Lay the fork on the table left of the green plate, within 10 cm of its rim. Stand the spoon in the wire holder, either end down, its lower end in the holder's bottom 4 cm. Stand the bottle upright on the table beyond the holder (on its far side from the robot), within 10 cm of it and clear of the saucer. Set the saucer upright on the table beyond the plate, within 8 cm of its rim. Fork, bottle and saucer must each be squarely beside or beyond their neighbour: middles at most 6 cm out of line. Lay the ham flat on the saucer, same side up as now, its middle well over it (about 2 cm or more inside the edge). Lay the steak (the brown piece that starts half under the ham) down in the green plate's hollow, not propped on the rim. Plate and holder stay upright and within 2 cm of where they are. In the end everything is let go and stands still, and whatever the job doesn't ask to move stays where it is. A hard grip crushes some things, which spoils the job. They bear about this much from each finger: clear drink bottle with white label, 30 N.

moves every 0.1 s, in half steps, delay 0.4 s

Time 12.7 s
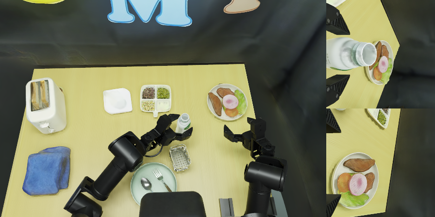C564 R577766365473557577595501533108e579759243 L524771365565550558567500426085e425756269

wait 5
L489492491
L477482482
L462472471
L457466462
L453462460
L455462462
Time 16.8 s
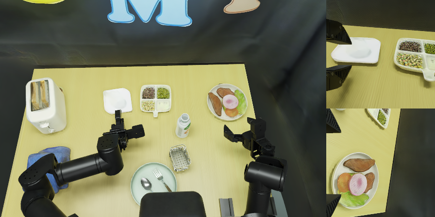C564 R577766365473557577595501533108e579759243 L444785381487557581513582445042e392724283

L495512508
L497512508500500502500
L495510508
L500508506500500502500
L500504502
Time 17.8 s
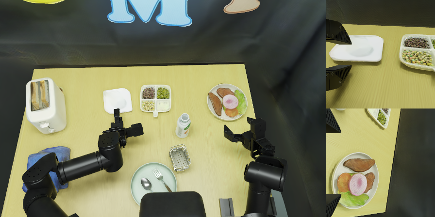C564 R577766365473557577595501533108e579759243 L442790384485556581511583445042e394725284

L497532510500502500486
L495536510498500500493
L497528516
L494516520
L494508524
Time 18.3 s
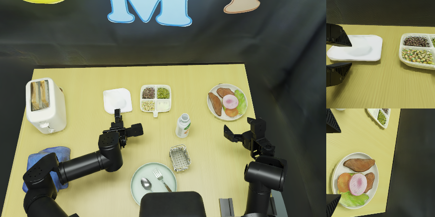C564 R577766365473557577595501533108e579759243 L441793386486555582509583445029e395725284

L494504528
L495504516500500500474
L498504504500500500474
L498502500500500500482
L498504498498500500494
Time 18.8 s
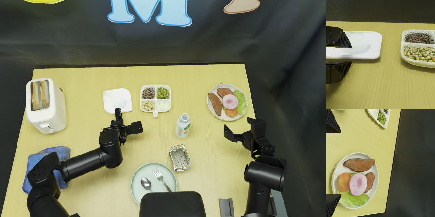C564 R577766365473557577595501533108e579759243 L441796392486556582509583445026e397726286

L498504498498500500494
L498504498500500500494
L498492498
L498480498
L500458498
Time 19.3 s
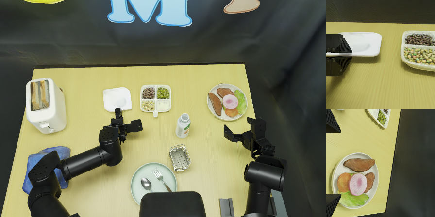C564 R577766365473557577595501533108e579759243 L441796393486555582509583445006e397726286

L500444500
L502420502
L502400504
L505422510
L503462508
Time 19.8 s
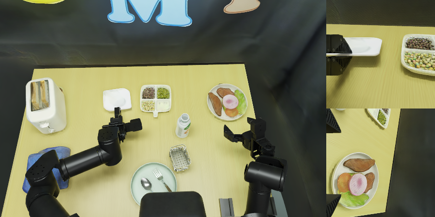C564 R577766365473557577595501533108e579759243 L440790392486556582509583445003e395723287

L500492502
L500492504
L500492504
L500492504
L500492504
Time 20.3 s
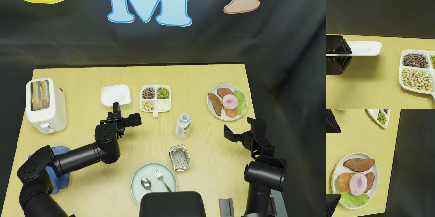C564 R577766365473557577595501533108e579759243 L440779392486556582509583444003e393717288

L500492504
L500494502
L500496502
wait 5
L507500485500510500497
L517502469500520500497
L524508448498530502497
L533510436496536502497
L533508432498540500497
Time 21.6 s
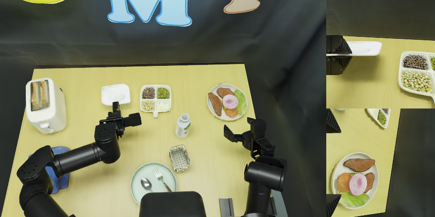C564 R577766365473557577595501533108e579759243 L441777392487555582509583445003e392717287

L533506434498540500497
L529510434498538502497
L531508434498540500497
L529510434496540500497
L525510436498538502497
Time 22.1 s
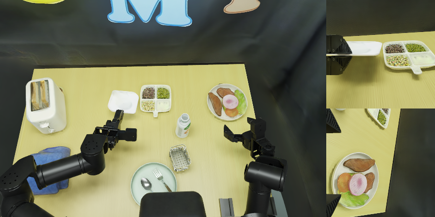C564 R577766365473557577595501533108e579759243 L449777378514555582490583446003e380710275

L525508438498538502497
L525510436496538500497
L523508438498536500497
L525510438498536502497
L525520440498536502497
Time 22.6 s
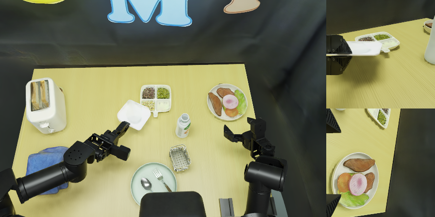C564 R577766365473557577595501533108e579759243 L458778362543555572471583453003e373705265

L525528444498532500497
L515546459498520500497e504520500
L512552471498510500497e508526505
L510548479496506500497
L507538487
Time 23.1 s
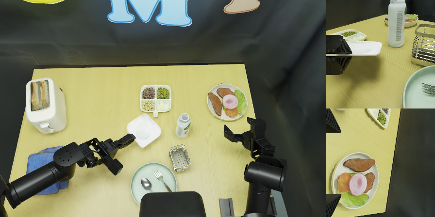C564 R577766365473557577595501533108e579759243 L464780347563556554457583465003e371703261

L503534492
L503532492
L503524492
L503522492
L499524490
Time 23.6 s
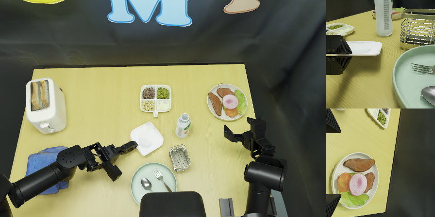C564 R577766365473557577595501533108e579759243 L466790344566556550455583467003e372707262

L499528490
L497532488
L497534488
L497528486
L497524486496498502520
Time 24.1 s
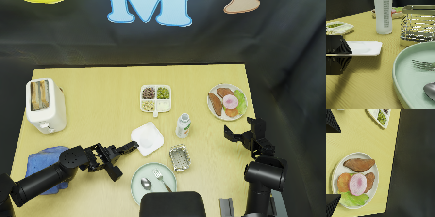C564 R577766365473557577595501533108e579759243 L467792344567555551456584468003e373708263

L497520488496500502520
L501514488496500500517
L500508494498500500508
L502506494
L503506492
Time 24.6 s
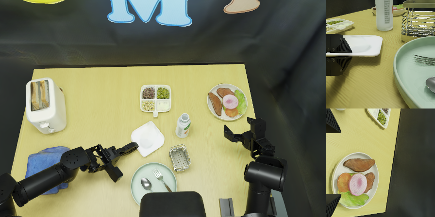C564 R577766365473557577595501533108e579759243 L466795343566556551455583467016e374709264

L502504494
L502504496
hold
hold
hold
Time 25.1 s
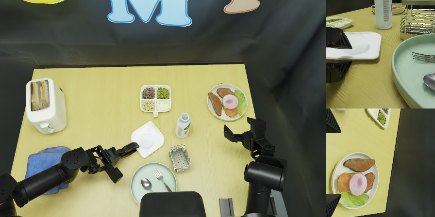C564 R577766365473557577595501533108e579759243 L466796343566556550455583467023e374709264

hold
L489498493
L479494484
L462468475
L456444468
L459416467498500502500
L469400461496500504500
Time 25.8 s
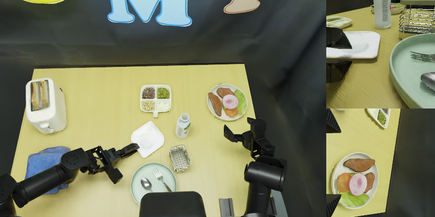C564 R577766365473557577595501533108e579759243 L465796342566556550455583467023e373708262

L505424462491502507500
L535460459485504513500
L556482456483506515505
L559488459483506515505
L561492459481506515506
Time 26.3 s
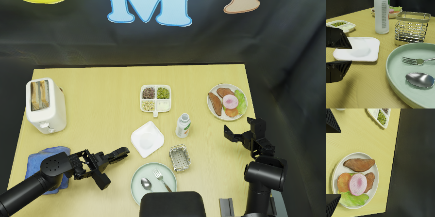C564 R577766365473557577595501533108e579759243 L457780331564562546452579461024e368700250

L561492459481506515500
L559492459481508517500
L559494459481508517500
L559492461481506515500e531536565
L559494459481506515500e539542567
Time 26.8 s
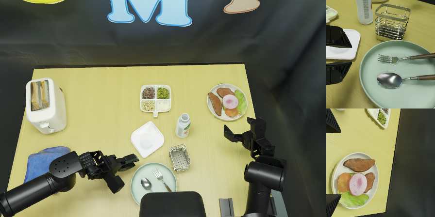C564 R577766365473557577595501533108e579759243 L470779319555578531440562449029e370701256

L562496457479504514506
L562496457479506514506
L555494462483506513507
L544494471487504511500
L534496479487502509500
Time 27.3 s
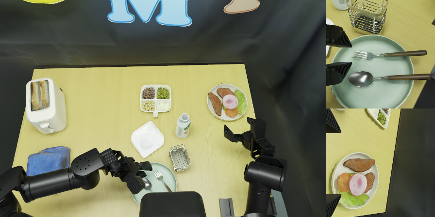C564 R577766365473557577595501533108e579759243 L484780308542590511429540442031e378708272

L519498489494502506500
L514498495496502506500
L515500491496500506500
L519500489494500504500
L513500491496502504500
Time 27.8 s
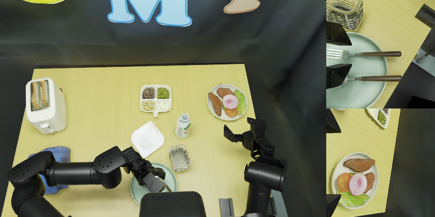C564 R577766365473557577595501533108e579759243 L494779300534594498424526440037e390714286

L510498497496502504500
L510498497
L510498499498500504500
L510498497
L508500497498500502500
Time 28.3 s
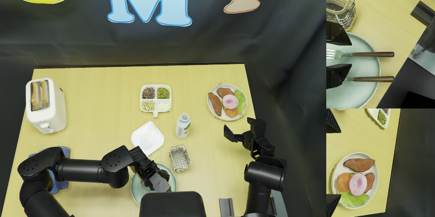C564 R577766365473557577595501533108e579759243 L497779297530595493423520440037e394715290

L504500498
hold
hold
hold
hold
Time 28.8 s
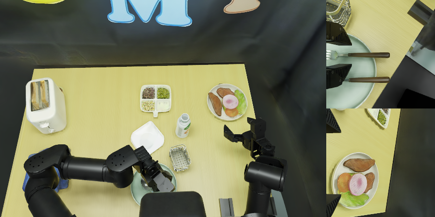C564 R577766365473557577595501533108e579759243 L499779296528595491422517440037e398716293

L504512502
L506524500
L510540495500500502495
L513550491500500502495
L513550491498502500493
L511548491498502500495
L508538495
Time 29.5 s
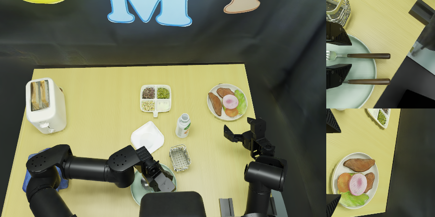C564 R577766365473557577595501533108e579759243 L500783296528596491422517440037e399717293

L509532493
L504518498500500500469
L502508498500500500470
L500502500500500500478
L500502500500500500490
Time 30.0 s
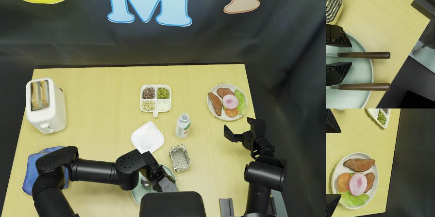C564 R577766365473557577595501533108e579759243 L503793294528596490422517440030e402721293

L500502500500500500490
L500502500500500500490
L500480500
L500458500
L486420505
L467398509
L477430512e473480490
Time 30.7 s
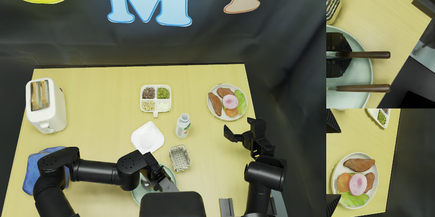C564 R577766365473557577595501533108e579759243 L503794294527596489422516440011e402721293

L495472510e491500493
hold
hold
hold
hold
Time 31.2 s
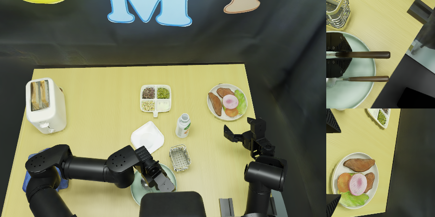C564 R577766365473557577595501533108e579759243 L499779295527596490422516440011e398716293

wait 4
L482500503504504500490
L464502503506510500490
L443504506508516503490
L433506507508522505490
L429506508510522505490
L429506512510520505490
L427506510510522505490
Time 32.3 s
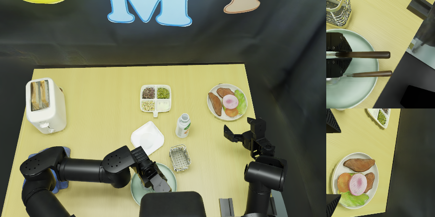C564 R577766365473557577595501533108e579759243 L494778295527596491418518445011e394715290

L427506510510522505490
L427506510510520503490e462486449
L427506510510520503490e464488449
L427506510510520505490
L429506510510520505490
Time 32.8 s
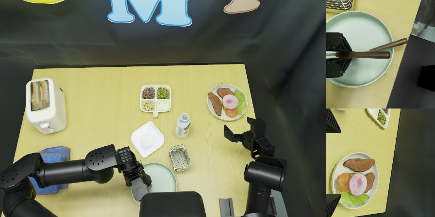C564 R577766365473557577595501533108e579759243 L475779296522597494407519468011e382708279

L433514511510520503490
L433522511508518503490
L445540506506512502490
L461548505504508502490
L478540496
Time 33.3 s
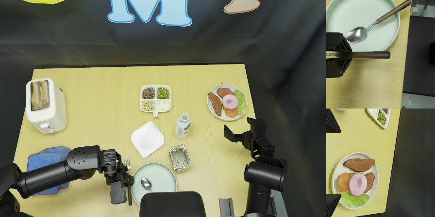C564 R577766365473557577595501533108e579759243 L458781298519598499402518489011e374704268

L488534499
L494534500
L496532498
L498526496
L498522498
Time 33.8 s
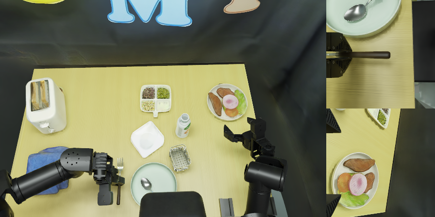C564 R577766365473557577595501533108e579759243 L449790300517599501402517496011e372704264

L500518498
L500516498
L500514498
L500516498
L502516498
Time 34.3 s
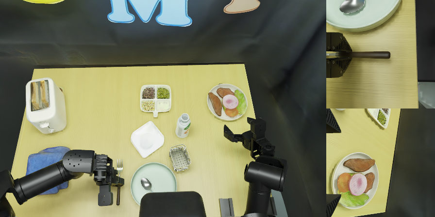C564 R577766365473557577595501533108e579759243 L448796299517599501402517496011e373705264

L502512498
L502506500500500500516
L500502500500500500516
L502502498500500500514
L502502498500500498506
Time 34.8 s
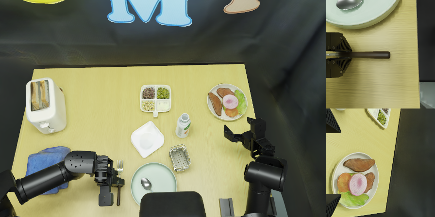C564 R577766365473557577595501533108e579759243 L448799299517599501402517496011e373706264

hold
hold
hold
hold
hold
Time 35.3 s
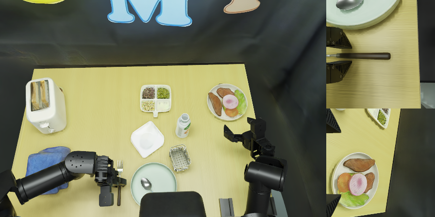C564 R577766365473557577595501533108e579759243 L449799299518598501402518496025e373706264

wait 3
L500472500
L500442500
L510408505500498500500
L518390501500494500500
L541416493500486498500
L557450485498480498500
L541478483498488498500
L544490481498486498506
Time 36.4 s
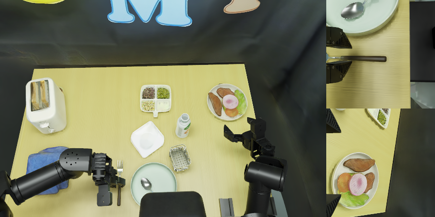C564 R577766365473557577595501533108e579759243 L449787297517598499402517494025e372703263

L556498476494478498506
L571498466492476497507
L569500463492476497500e526546532
L569500463492476495505e532554533
L571500464492476495500
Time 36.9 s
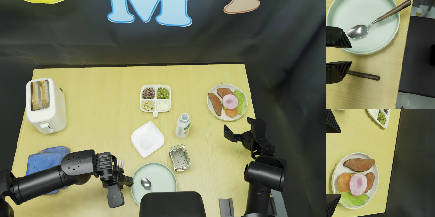C564 R577766365473557577595501533108e579759243 L460778295519598500404518477027e373703265

L565498467492478497505
L557500466492482497500
L544500473494486498500
L526500482496494498500
L521500486498496498500
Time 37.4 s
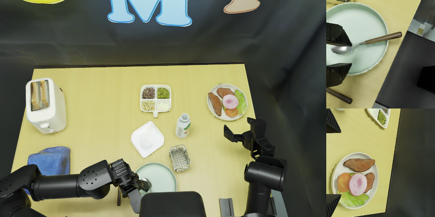C564 R577766365473557577595501533108e579759243 L478778287521598499414518452035e381714275

L521500488498492500500
L523498484496494500500
L519498487498496498500
L515500491498496498500
L513500489498496500500
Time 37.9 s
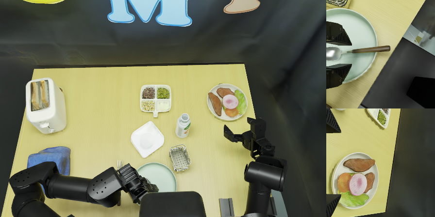C564 R577766365473557577595501533108e579759243 L485778283522597498419517443037e388720280

L515500491498496500500
L515498491
L513498493498498500500
L506500496
L502500496
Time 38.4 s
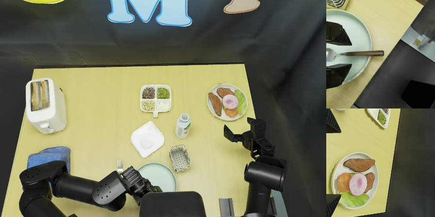C564 R577766365473557577595501533108e579759243 L489778281523597498422517439037e392723283

hold
hold
hold
L506516498
L510532497
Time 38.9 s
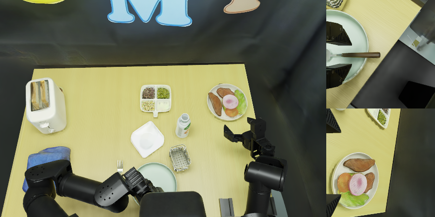C564 R577766365473557577595501533108e579759243 L490778281523597497423517438037e394725284

L512554495500500500493
L515566493500498500493
L511558493498500500494
L509544493
L504522498500500502469
L502508498500500502469
L502502500500500500477
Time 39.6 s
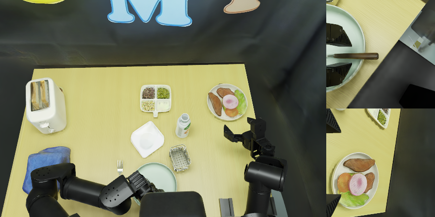C564 R577766365473557577595501533108e579759243 L493790280524597498423518438031e396728283

L500500502500500500488
L500500502500500500488
L500500502500500500488
L500480502
L500458502
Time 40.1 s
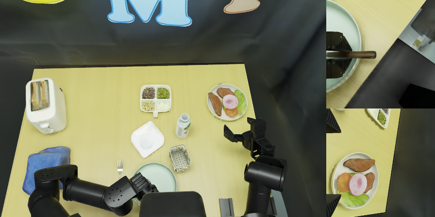C564 R577766365473557577595501533108e579759243 L494793279524597498423517438013e398729284

L511420519
L521398534
L520430532
L511472517
L502496502
hold
L507486509496494494490
